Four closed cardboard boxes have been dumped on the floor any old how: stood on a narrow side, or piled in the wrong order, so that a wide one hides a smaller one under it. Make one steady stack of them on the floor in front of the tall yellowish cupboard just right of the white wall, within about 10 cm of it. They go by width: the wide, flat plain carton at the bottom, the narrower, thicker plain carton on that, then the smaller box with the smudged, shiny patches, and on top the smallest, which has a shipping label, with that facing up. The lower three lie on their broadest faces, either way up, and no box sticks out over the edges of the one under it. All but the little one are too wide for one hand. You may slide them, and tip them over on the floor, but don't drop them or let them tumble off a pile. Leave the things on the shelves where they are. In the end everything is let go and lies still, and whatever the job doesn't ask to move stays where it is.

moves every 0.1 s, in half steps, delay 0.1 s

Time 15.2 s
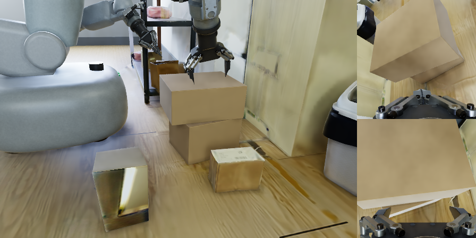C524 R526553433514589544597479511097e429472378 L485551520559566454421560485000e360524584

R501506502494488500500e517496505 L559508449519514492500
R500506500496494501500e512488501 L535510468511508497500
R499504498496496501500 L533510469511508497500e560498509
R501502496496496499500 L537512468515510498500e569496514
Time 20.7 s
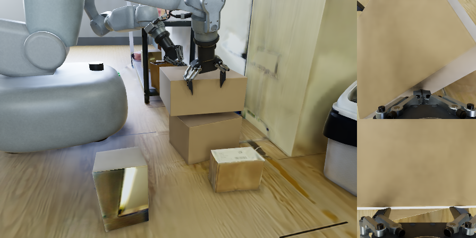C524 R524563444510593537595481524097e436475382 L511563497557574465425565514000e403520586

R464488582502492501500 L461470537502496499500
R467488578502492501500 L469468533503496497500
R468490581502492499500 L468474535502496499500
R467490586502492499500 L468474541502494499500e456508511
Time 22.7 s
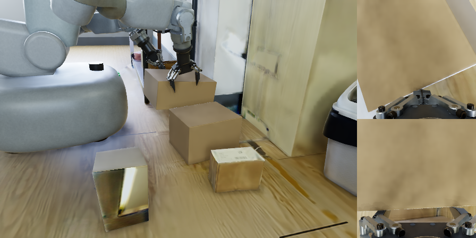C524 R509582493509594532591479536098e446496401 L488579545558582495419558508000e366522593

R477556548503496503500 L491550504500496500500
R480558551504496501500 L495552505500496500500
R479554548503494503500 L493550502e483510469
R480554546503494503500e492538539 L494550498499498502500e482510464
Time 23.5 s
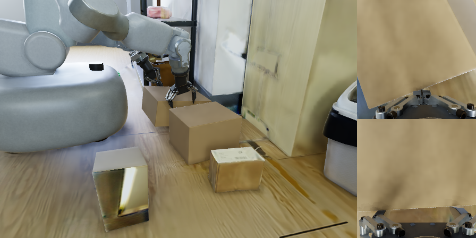C524 R507603501509595531590479538098e444506412 L484600552555583501417555505000e361524588

R485522527 L508514479497502497500
R483524526505496503500 L506518479
R481520524505496503500 L504514476
R483516525 L504508476495504497500
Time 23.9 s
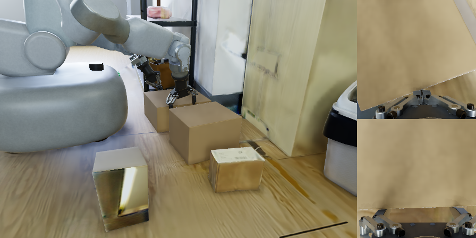C524 R507607501509595531590479538098e444508413 L484605553555583502417555505000e361524587

R482512522 L505500474495504497500
R480512522 L503504474
R480514522 L502508476
R478518521 L501512473
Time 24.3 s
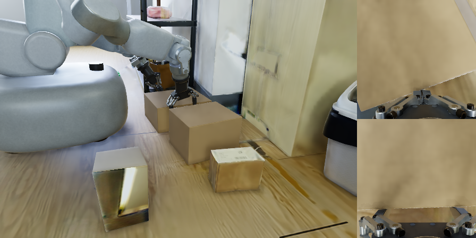C524 R508609501509594531590479538098e444508414 L485606553557582502418557505000e361524586

R478518521 L499514473
R478512521 L497510472
R478506521 L496506470
R478504521 L496500470
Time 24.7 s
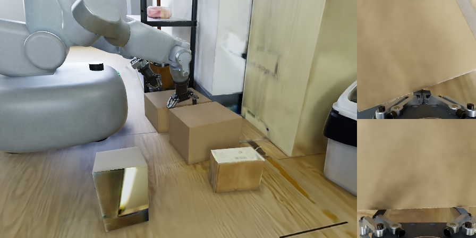C524 R508610502509594532590478538098e444509415 L486607554557582502418557505000e361524586

R478504521 L496500470
R478504521 L496500470
R478504521 L496500470
R478504519 L496500470
R478504519 L496500470
R478504519 L496500470
R478504519 L496500470
R478504519 L496500470
R478504519 L496500470
R478504519 L496500470
R487502511 L496500482
R495500503 L498500493
R500500494 L495500505
R507500483 L494498515
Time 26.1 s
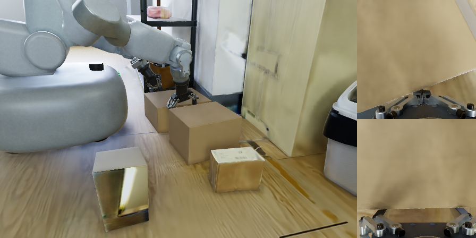C524 R508611501508594533590479539098e444508414 L485607554557582499418556505000e360524587

R509492475 L486490523
R510482470 L481482524
R512452470 L473454509493494504500
R512428470501500502500 L467430500487488509500
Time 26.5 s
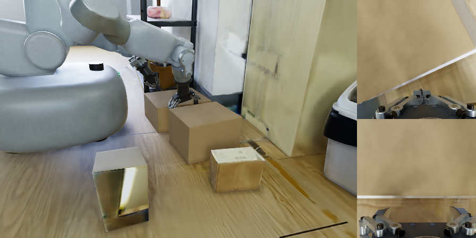C524 R509607496507594533590480539098e445506411 L480605558554584499416554503000e357522590

R517404474503500505500 L481410478481488508500
R521394475503500505500 L490410460480488507500
R524412471 L514436446485498502500
R524436463501502502500 L536462435488506497500
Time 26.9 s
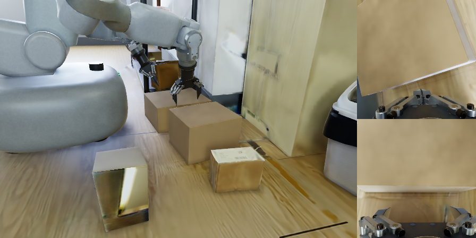C524 R512589491503594534591483539098e446499405 L478590551550586492413549491000e356522589

R520454462 L536482441491510496500e528518466
R529464454 L534492441492510498500e529516468
R531476446500502500500 L536496441494510498500
R533482436 L542492436493512496500
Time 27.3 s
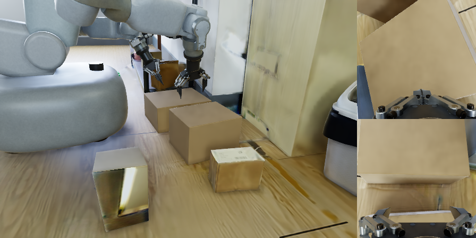C524 R517582482502594535591484538098e447495400 L486587539551584484414551495000e362525585

R523488459498502501500 L523498459495508497500
R524490457 L525498461497508497500
R526490449498502501500 L533496447494510498500e544504497
R535490429498504501500 L543492433493512496500e555504496
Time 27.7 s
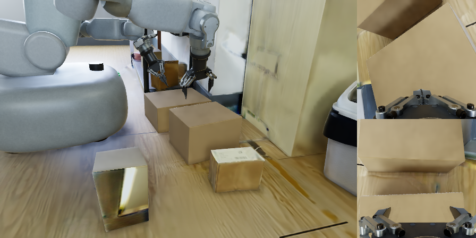C524 R521579473501594534591485538098e448492398 L492586529552582477415553498000e369526582

R524492455 L526496463497508497500
R522498454 L521500460496508499500
R522500448499500502500e509478490 L532496448495510497500
R531500428e511474488 L543492433493512496500e556500492
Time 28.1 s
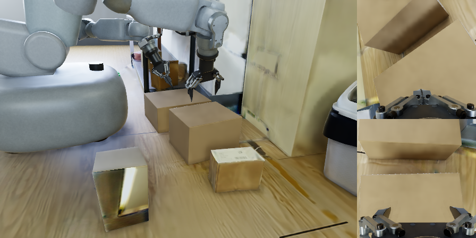C524 R526578463501594534592486537098e448489396 L498585520552580471417555502000e377526581

R520502449 L523498459496508499500e541496509
R513510452 L523500460501508498500
R516514446499498502500 L525500445501510496500
R523516428 L531496428500512494500
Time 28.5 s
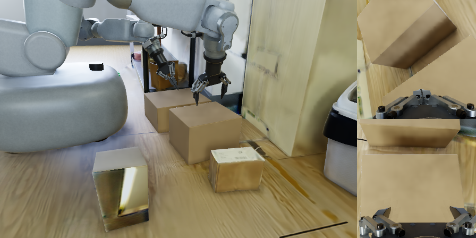C524 R530580453500594534592486538098e449486395 L504584510552579467418557507000e386526580

R520518431499500502500 L524500432502514494500e551492495
R514520440 L516504440503512495500e549490503
R511518449499500502500 L514502454506510493500
R510514463499498502500e515492506 L509504459505508495500
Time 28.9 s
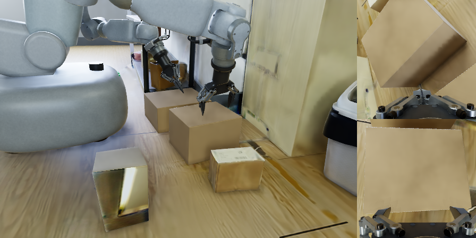C524 R534583440499594534591487538098e451485396 L508584498553577464421560514000e394525578

R508512471e515492506 L507502465503506497500
R503508482 L506500479e528490511
R502508484 L502500484502504499500e530488518
R505506487502498501500 L505500489505504497500
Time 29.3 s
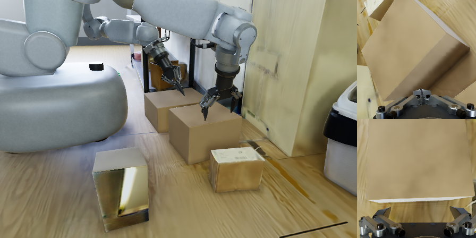C524 R535584436499594533591487539098e452484396 L509584493553577464423561518000e398524577

R504506486 L503502482
R501506488 L503500482501504498500
R503506490 L504498485e524490510
R503506490 L504500485502502499500e529488514
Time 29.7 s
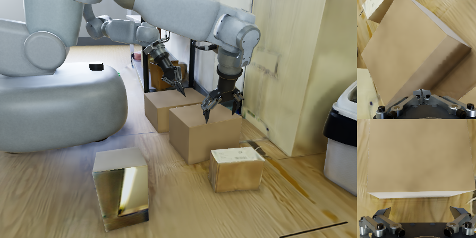C524 R536585433498594534591487540098e453484397 L509585490553576463424562519000e401523577

R502506492e512492503 L505500489502504499500
R501504496e510492503 L500500492
R499502496 L502500494
R499502498 L499498496
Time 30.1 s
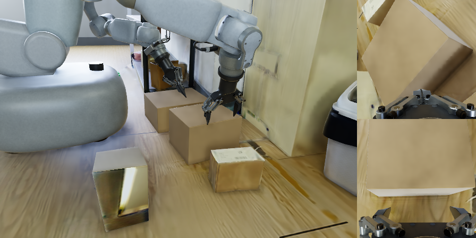C524 R536586432498594534591487540098e454483397 L510585489553577463424562521000e404522579

L499498496
L499498496
L499498496
L499498496
L501498496
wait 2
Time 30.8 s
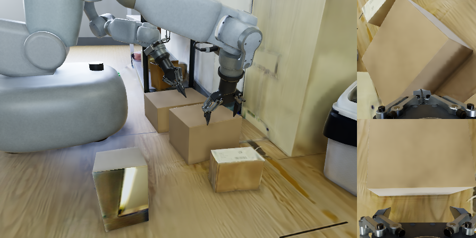C524 R536586432498594534591487540098e454484397 L510585489553577463425562521000e404522578

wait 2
R498524506 L502520501
R497546510499498502500 L502542499500498500500
R492562516 L503562497
R492566521 L503568490
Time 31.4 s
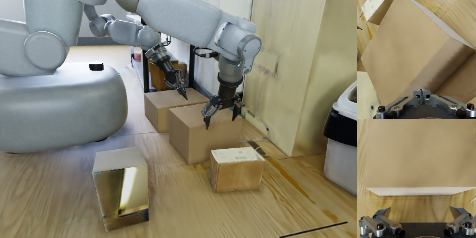C524 R536593433497594534591488541098e455486400 L511590487553576463425563521000e405522576

R489556526 L508558484e524494481
R482548530 L512548478e530492479
R483530535 L517528475
R482516537 L516516471
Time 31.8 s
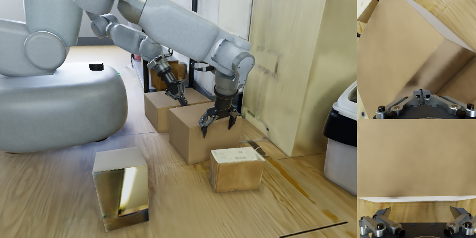C524 R534602438497594534591488540098e456490404 L514599483553576463425562520000e409521571

R485506533 L513510474
R486500531 L512504476e528488489
R488480530 L506476477e526486505
R488460530504496499500 L502450478
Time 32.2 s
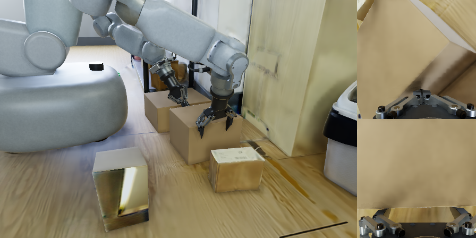C524 R532602439498595531591489539098e454489402 L515601481552578466423560521000e412520569

R496446530506496500500 L504430476497502495500
R500444525504496499500 L509420473495502495500
R500464525 L509440473495504495500
R499482527507498498500 L510462476495504495500e513492507
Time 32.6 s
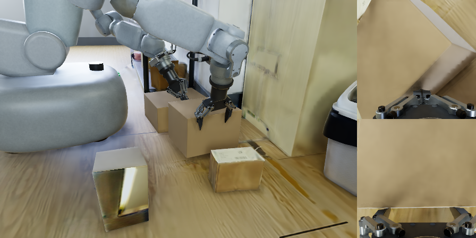C524 R532593440498595531591489540098e453487399 L515593481552579466423560521000e414519571

R497494528506498500500 L508476479495502495500
R497496528506498500500 L508476479495502495500
R497496528506498500500 L506476479495502495500
R497496528506496500500 L506476479495502495500
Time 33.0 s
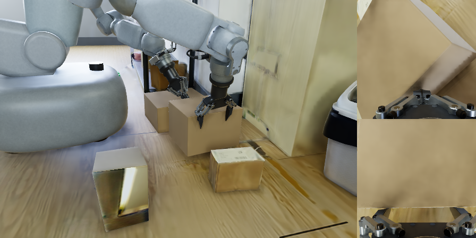C524 R532593440498595531591489540098e452486398 L515593481552578466423560521000e415518572

R497496528506496502500 L506476479495502497500
R497496528 L506476477495502497500
R497496528 L506476477495502495500
R497498528 L508476477497502495500
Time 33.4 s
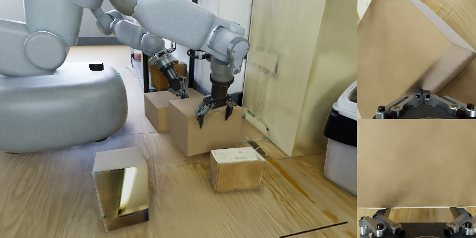C524 R532593440497595531591489540098e453486398 L515593481552578466423560521000e415518572

R497498528 L508476477497502497500
R497498526 L506476477495504497500
R497496526 L506476477495504495500
R497496528 L508476479495502495500
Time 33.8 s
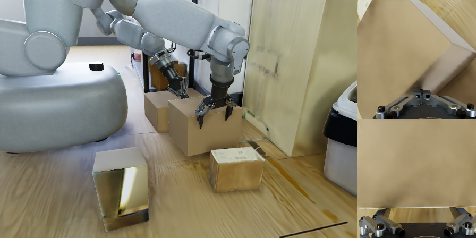C524 R532593440497595531591489540098e453486398 L515593481552578466423560521000e415518573

R497496528 L508478479495502497500
R497496528 L506478479495502497500
R493480535 L501460490497502495500
R489464541506498500500 L496444499498502493500
R483436549506498500500 L489416510498502491500
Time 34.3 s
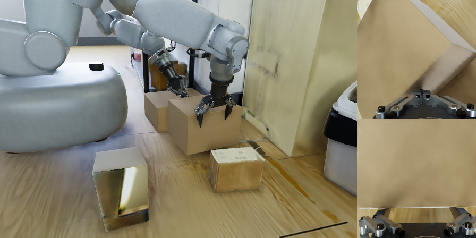C524 R531590442497595532591489540098e452485397 L514590483553578467423561521000e414518576

R478418554506498500500 L481398518499504489500
R478406560507496498500 L480388522499504489500
R474408559506496500500 L480388522499504489500
R469418564 L477398525499504489500
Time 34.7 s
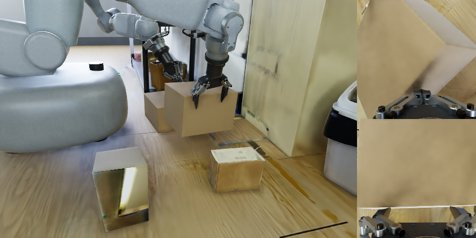C524 R526575449497594533591489540098e449480392 L509574491555577468426563523000e411516586

R467426570 L475408531499502487500e465500538
R465442578507498498500 L471428538501502488500e452508533
R463454577506498500500 L467442539500502492500
R469472562506496500500 L475460524500502494500
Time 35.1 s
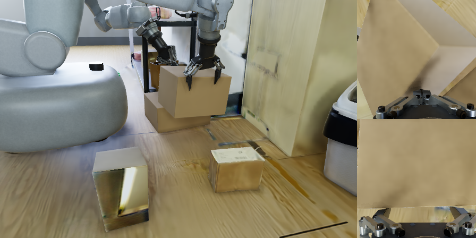C524 R521564460497594534591489539098e448477389 L503563502559575470429566525000e404516595

R466480566506496500500e506490500 L476468527500502492500e450508518
R459486576506498502500e508494502 L471474538500502492500e433512520
R460490572506496502500 L468480535500502494500
R464492575506496502500 L471480538500502492500
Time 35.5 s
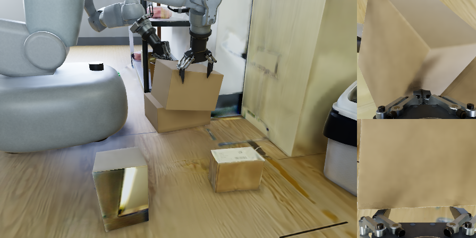C524 R515562470497594535591488539098e448477389 L498561511562574472431567527000e394516601

R462494583506496502500 L471480546503502490500
R462496581506496500500 L474484543502500492500e439500521
R467496580508496500500 L481484542502500492500e436500514
R465498586508496502500 L479488550502500492500
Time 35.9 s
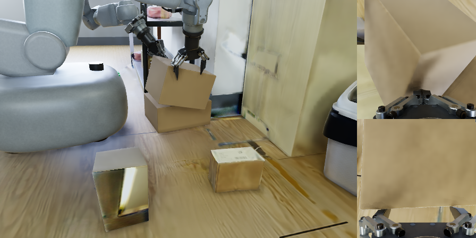C524 R510562481497593536591488539098e450480392 L493561522565572475434569529000e384513608

R470500583506496502500 L483488547502502492500
R474502584506496502500 L487490548502502492500
R477502589506496502500e528522536 L491490551502500492500e450482524
R478502585506496502500e526518536 L491494549504500493500e454486517
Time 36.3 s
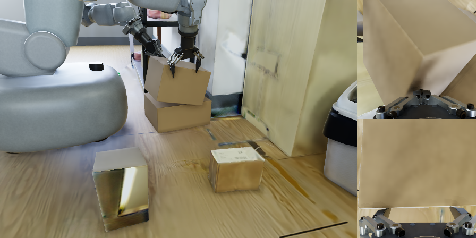C524 R507564494497593537591488539098e453484397 L489562536567571479436570531000e374510614

R478508577506496502500 L493498542504500493500
R479512571506498502500 L495498536502500492500
R481512563505498503500 L497498528502500494500
R484518545505496503500 L499508510
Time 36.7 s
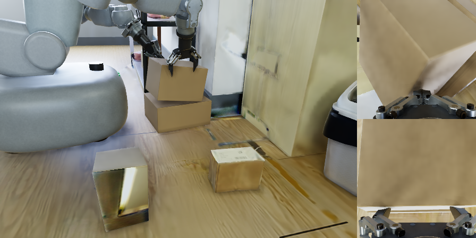C524 R505566505496592538591488539098e456487402 L488564546569570483437571533000e368506618

R488522530 L502514494
R486522521 L501516490
R484518521 L499514487
R484514521 L500510485
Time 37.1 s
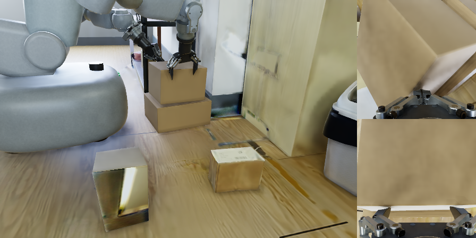C524 R506570506496592539591487539098e457489405 L488568547570569483438571533000e366506618

R485512519 L500508484
R485514517 L500510485
R483516516 L496512482
R483516518 L494514482
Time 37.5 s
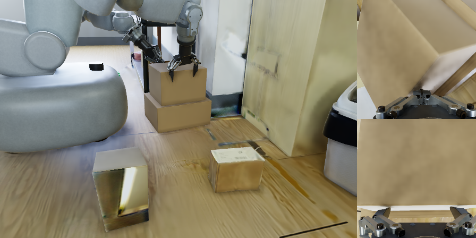C524 R506572506497592539591487539098e457490405 L489570548571569483438572533000e366506618

R481512518 L495510480
R479506517 L493506480
R479504515 L493504480
R479504515 L492504481
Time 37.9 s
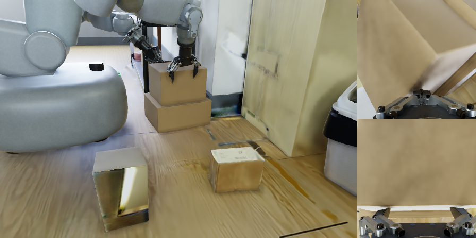C524 R506574507497592539591487539098e457491406 L489570548571568483439572533000e366506618

R479504515 L492502481
R481504516 L492502481
R481502516 L492502481
R479502515 L492502481
R481502516 L492502481
R481502516 L492502481
R481502516 L492502481
R481502516 L492502481
R481502516 L492502481
R487502509 L495502488
R495500503 L497500497
R500500492 L494500507
R507500483 L493500517
R509492473 L483494525
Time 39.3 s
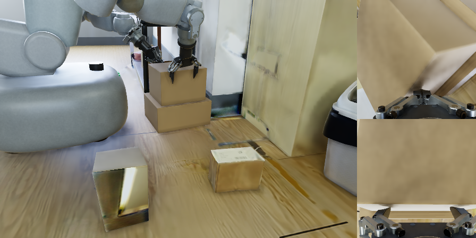C524 R506574506494591540591487541098e457490405 L488571549570569481439572533000e365505619

R513484468 L478486529
R513494468501502496500 L474502526497492503500
R508508469502502494500 L477522523494484507500
R497536470500502492500 L478548519491476512500
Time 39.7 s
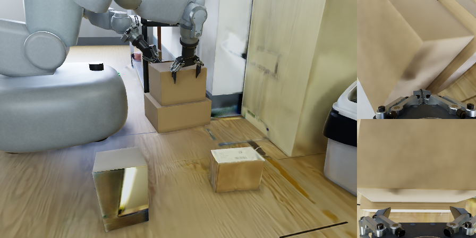C524 R509573500497591541591486540098e455489402 L484571554569570483435571528000e361503620

R496552474501502490500 L483562516490472514500
R490560477503502490500 L485568517490470516500
R490562475503502490500 L485570519490470516500e476544442
R493562471501502490500 L485570519490470516500e474544435
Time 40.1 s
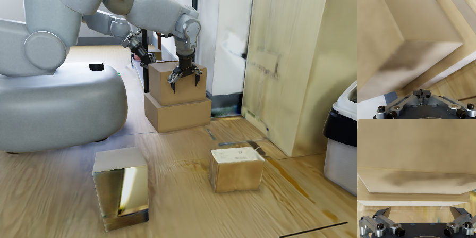C524 R509584496505590543590477538098e450490398 L481583556565575491425566508000e359508613

R493562473501502490500 L481572518490470516500
R493564486502502494500 L494564515496482509500
R495566497e485534519 L504558509499494504500e493524457
R499568512e492542531 L510560503e498526454
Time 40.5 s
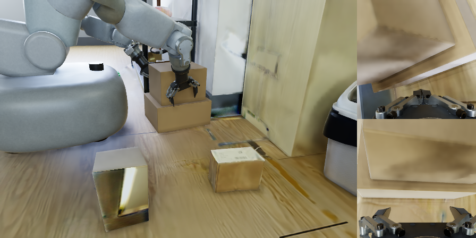C524 R508596493510590543588472538098e446494399 L480596557561579495421561496000e357515603

R496570522 L510564501
R495562528 L512556493
R486554529 L515544483
R485532535 L516526471
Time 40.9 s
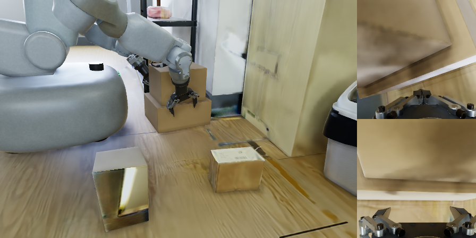C524 R508608498510590543589472537098e446500405 L483606555561579495420560495000e359520596

R482518537 L514516471e511520459
R486506531 L512506476e504516462
R485502527 L508502471
R488500515 L508498463
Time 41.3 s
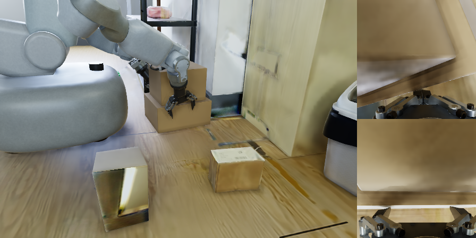C524 R507610501510590542589473537098e446502407 L485608553560580498420560495000e361522591

R491498504 L510496455496506501500
R498498477504500501500 L517496426493512504500
R504496453 L525494405492516506500e539518463
R509496440501502502500 L528492392493516504500e542518457
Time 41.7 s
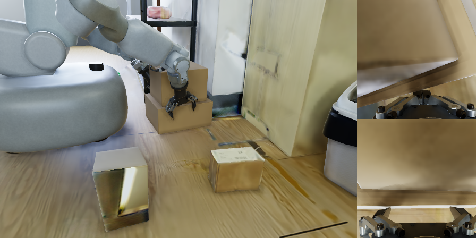C524 R508611494511590541589472536098e445501405 L488609547557582495418557498000e365524587

R509496442501504502500 L528490394491514502500
R505494464e484494481 L524490415494512500500
R505494464e482494483 L524488417494512498500
R509494459506502500500 L528488410494514498500
